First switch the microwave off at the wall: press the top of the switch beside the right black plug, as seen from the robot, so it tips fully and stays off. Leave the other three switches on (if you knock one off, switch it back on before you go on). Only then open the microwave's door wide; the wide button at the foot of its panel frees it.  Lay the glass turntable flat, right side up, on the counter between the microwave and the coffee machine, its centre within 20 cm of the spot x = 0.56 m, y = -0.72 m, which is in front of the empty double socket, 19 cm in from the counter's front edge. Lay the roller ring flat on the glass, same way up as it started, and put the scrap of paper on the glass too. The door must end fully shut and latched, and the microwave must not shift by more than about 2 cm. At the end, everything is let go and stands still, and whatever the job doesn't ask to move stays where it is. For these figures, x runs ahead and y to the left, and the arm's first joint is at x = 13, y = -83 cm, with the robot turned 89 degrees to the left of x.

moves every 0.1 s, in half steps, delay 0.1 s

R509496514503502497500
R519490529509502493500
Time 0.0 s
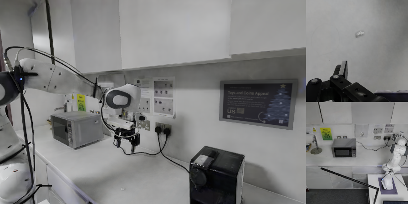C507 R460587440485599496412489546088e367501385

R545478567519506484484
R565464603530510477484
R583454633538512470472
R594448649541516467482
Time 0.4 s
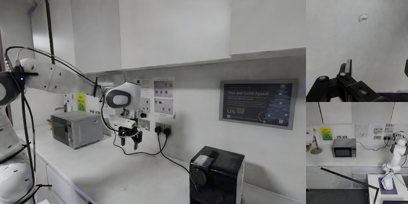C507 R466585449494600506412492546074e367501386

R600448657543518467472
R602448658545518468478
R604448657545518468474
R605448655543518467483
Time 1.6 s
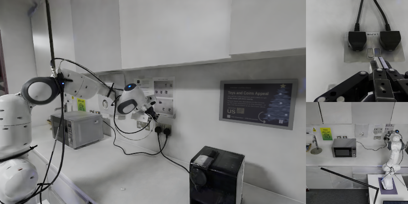C507 R504565509544570556422499562000e382505407

R518486515504498495500
R512486509
R508490507
R507492505
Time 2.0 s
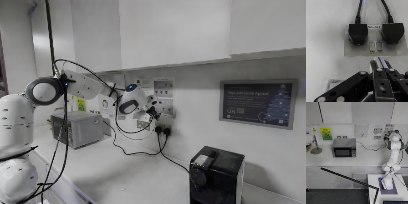C507 R507563511545568558422499563000e384506410

R507496505
R505498504
R504500501
hold
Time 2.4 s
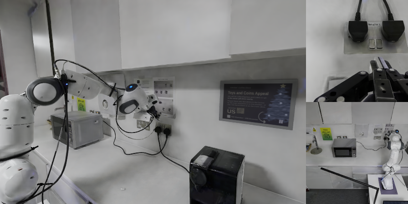C507 R507563512545567558421499562000e384506410

hold
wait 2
R505516509
R511532517
R521558534
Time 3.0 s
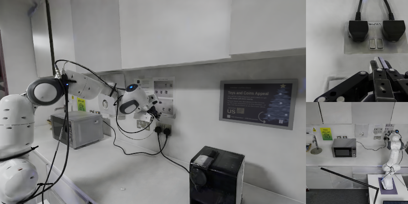C507 R508563512546567558422499562000e385507411

R529576548
R535578554
R537570553
R534546545
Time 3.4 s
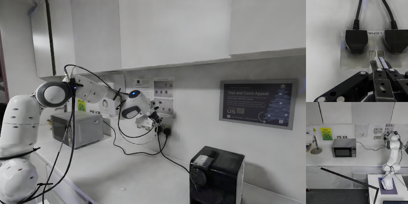C507 R510574517545567558422499562000e389510417

R530522538
R526504532
R523494530
R521494530
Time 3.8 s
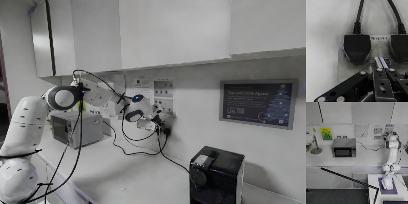C507 R515579522546567558422500562000e393514423

R517496528
R511498521
R506500513
R503502510
